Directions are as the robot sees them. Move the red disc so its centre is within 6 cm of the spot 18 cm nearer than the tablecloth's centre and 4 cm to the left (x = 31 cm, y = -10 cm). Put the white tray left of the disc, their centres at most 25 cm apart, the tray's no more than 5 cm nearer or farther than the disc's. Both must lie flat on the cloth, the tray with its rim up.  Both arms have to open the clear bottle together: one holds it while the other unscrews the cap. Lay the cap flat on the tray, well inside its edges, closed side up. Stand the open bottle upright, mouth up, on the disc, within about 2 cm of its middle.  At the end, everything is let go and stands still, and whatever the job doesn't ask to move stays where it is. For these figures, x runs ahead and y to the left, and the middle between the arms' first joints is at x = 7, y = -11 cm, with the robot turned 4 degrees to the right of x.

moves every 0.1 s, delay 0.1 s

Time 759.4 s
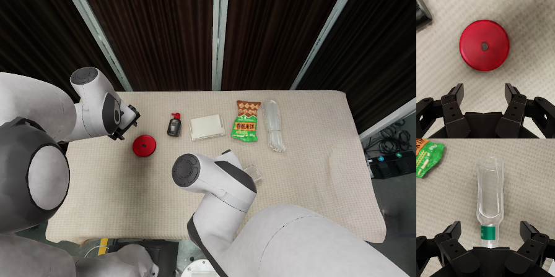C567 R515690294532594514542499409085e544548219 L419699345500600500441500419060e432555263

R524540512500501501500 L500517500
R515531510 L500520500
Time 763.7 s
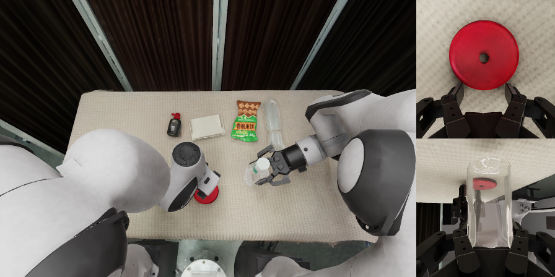C567 R534685298411534469533500406050e565561262 L485713298500600500441500419060e453554252

L503481528499486501500
L509483549499477501474
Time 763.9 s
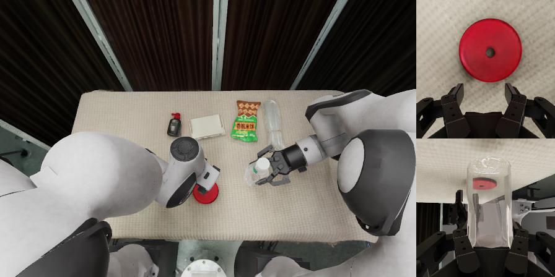C567 R534685298411534469533500406050e565561262 L485708302500600500448501415060e450552250

L512483560499471501474
L513484566500469500477
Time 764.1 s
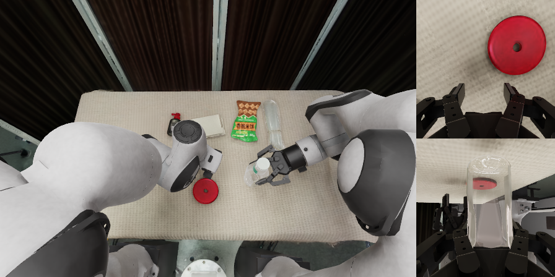C567 R534685298411534469533500406050e565561262 L487703316500600501471501404047e451553253

L512485564499469500486
L512485557499473500500
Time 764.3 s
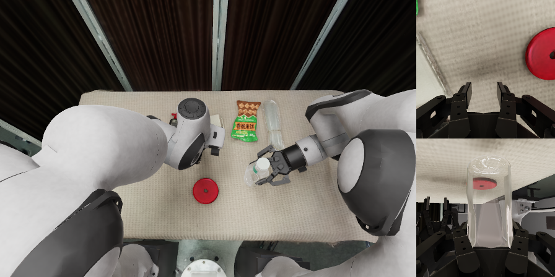C567 R534685298411534469533500406050e565561262 L489701326500600501489501401036e452555256

L511487550499476501500
L507493529499486500500
